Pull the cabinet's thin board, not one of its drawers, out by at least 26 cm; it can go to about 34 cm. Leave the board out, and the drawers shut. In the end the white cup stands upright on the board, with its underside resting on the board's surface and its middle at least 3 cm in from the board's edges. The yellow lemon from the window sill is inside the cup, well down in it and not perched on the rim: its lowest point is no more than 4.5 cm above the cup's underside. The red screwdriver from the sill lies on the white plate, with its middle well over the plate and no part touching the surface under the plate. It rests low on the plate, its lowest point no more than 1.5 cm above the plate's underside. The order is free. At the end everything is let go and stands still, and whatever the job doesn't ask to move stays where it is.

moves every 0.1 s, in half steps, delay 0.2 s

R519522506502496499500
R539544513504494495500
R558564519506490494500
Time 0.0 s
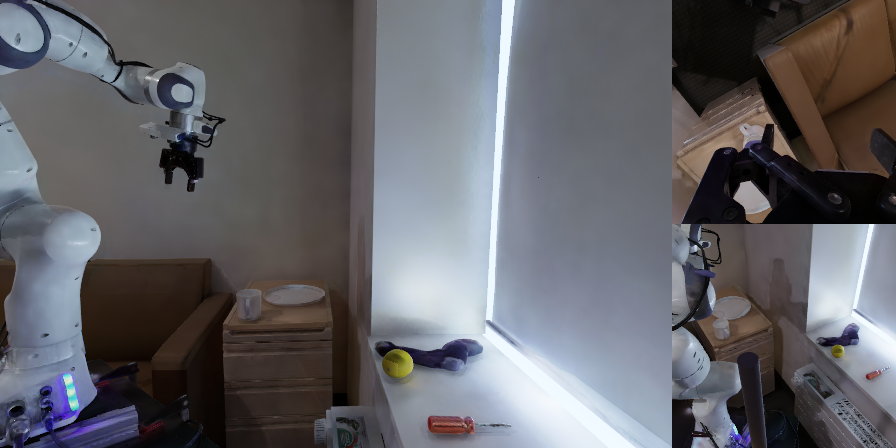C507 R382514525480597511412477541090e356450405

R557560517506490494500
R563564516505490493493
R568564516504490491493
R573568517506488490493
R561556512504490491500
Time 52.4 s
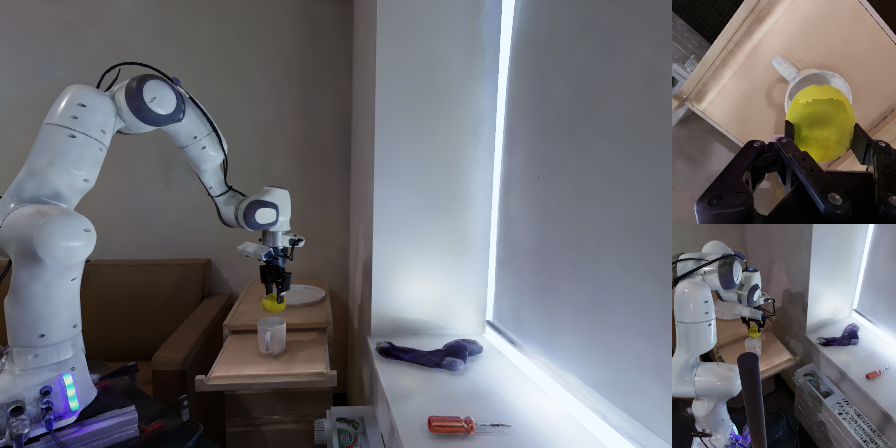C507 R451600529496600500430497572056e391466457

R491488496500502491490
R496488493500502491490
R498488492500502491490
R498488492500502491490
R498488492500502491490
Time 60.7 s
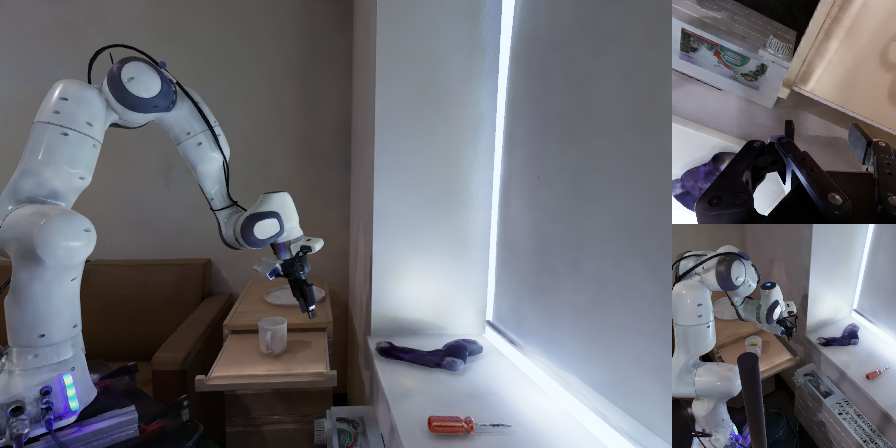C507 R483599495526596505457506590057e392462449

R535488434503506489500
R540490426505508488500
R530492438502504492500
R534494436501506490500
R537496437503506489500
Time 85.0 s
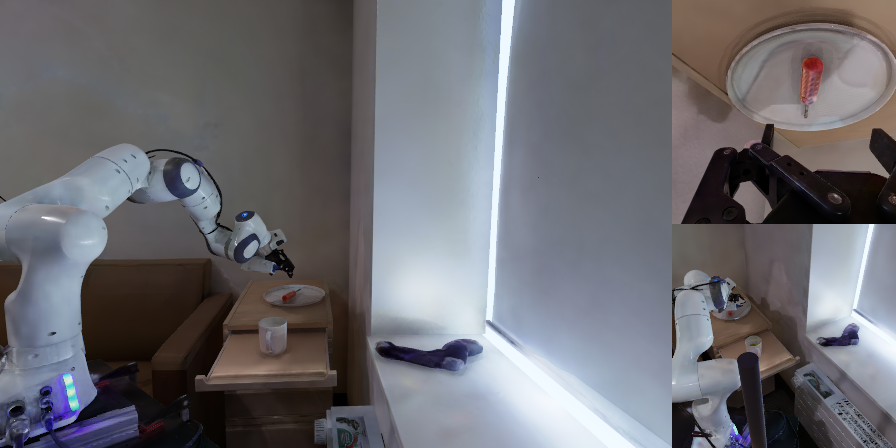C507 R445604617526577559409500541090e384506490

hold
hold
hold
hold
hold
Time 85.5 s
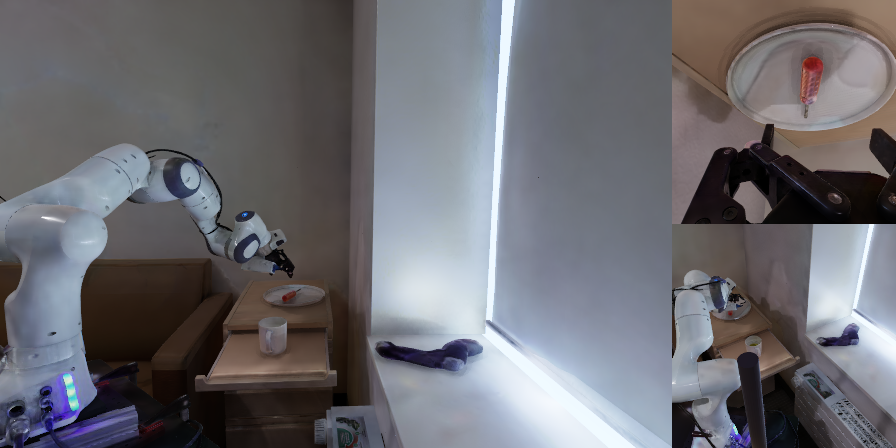C507 R445604617526577559409500541090e384506490

done
